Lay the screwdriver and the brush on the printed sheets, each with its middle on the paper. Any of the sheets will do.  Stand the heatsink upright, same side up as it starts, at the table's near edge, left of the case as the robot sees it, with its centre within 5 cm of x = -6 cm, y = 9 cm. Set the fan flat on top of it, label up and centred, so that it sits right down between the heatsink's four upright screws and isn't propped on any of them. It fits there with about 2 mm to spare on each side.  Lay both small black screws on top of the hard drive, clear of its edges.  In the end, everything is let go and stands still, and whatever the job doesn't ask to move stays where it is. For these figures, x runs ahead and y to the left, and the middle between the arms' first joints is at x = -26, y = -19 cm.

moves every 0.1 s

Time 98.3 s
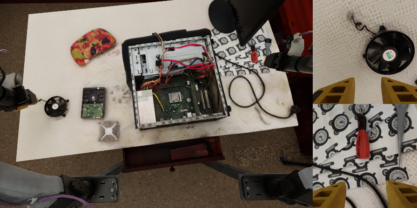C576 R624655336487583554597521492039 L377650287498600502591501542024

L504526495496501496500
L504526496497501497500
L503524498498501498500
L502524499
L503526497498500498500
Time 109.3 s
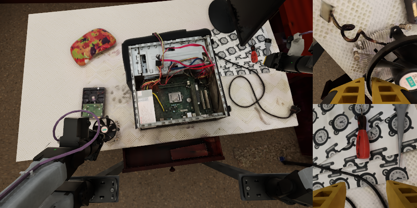C576 R624655336487583554597521492039 L444660252502598520538481590003

L499493510505499501498
L499493510504499501498
L499495508503499501498
L500496506
L500496506
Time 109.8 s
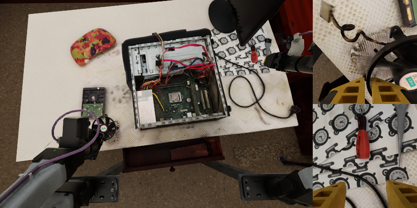C576 R624655336487583554597521492039 L444659253500597523537479590003

L500496505
L500497504
hold
hold
L500501498
L500501498
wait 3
L500501498
hold
hold
L501503495498500500498
L501506492496500500498
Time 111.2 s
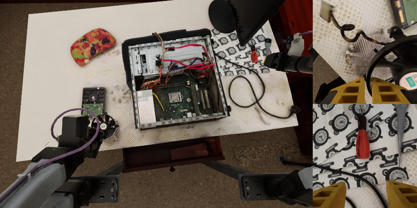C576 R624655336487583554597521492039 L444658255500597524537477590003

L501508489494500500498
L501511485492500501498
L501511485492500501498
L500511485492500500498
L499509487493500500498
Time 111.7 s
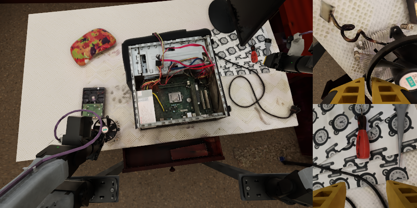C576 R624655336487583554597521492039 L444661251500599517538484591003

L499509487494500500498
L500507489495500500498
L500506490496500500498
L499506491496500500498
L499506491496500500498
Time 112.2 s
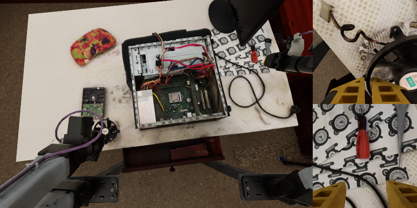C576 R624655336487583554597521492039 L444662250500599514538487592003

L499506492495500500498
L500506494494500500498
L500506496494500500498
L500505498494500500498
L500505498495500500498
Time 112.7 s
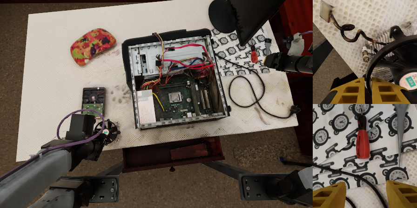C576 R624655336487583554597521492039 L444664249499600508538493592003

L500505498495500500498
L500505498495500500498
L500504499496500500498
L500504499496500500498
L500504498496500500498
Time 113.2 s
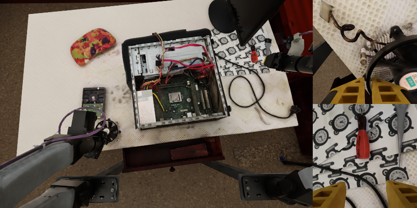C576 R624655336487583554597521492039 L444664250499600505538496592003

L500504497496500500498
L500503496
L500502496
L500502496
L500503495
L500502495
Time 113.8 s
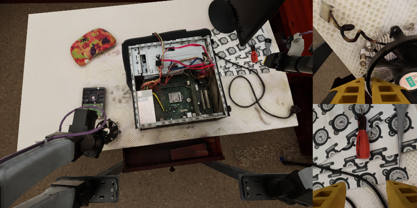C576 R624655336487583554597521492039 L444665250499600503538498593003

L500501496
L500501497
L500501497
L500501497
L500500498
L500500498
L500500498
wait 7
L500500500501500500514
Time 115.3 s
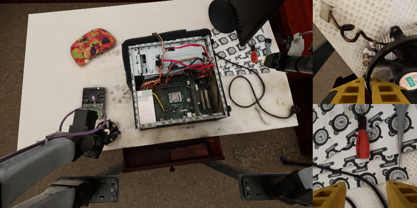C576 R624655336487583554597521492039 L444665250499600502538499593004

L500500500501500500512
L500499500500500500509
L500498500
L500479499
L500459499
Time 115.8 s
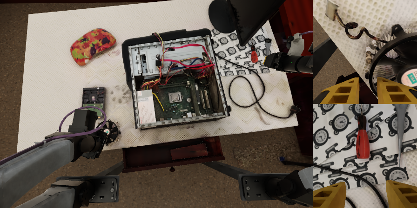C576 R624655336487583554597521492039 L444663249499600502538499593015

L501441501
L501434497
L500456486494500500500
L499480480491500500500
L499496480491500500500
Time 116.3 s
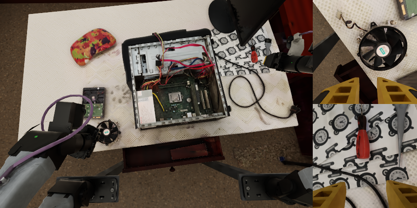C576 R624655336487583554597521492039 L444645251499600505538495592015

L500499488495500500500
L501498496
L501498499
L501498501
L501498502
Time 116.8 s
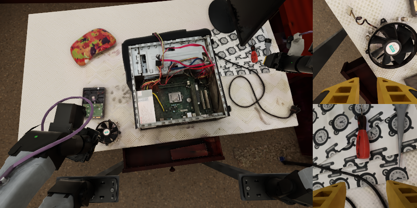C576 R624655336487583554597521492039 L444645248499600501538499593015

L501498503
L501498503
L501498503
L501499502
L501499502
hold
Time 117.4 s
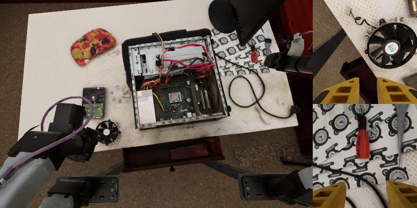C576 R624655336487583554597521492039 L444644249499600502538499593015

hold
hold
hold
hold
hold
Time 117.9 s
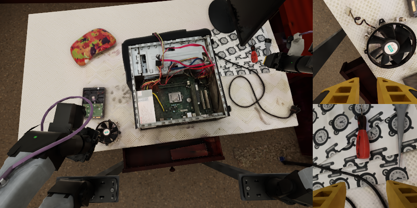C576 R624655336487583554597521492039 L444644249499600502538499593015

hold
hold
hold
hold
hold
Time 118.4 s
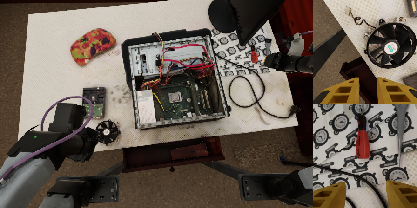C576 R624655336487583554597521492039 L444644249499600502538499593015

done
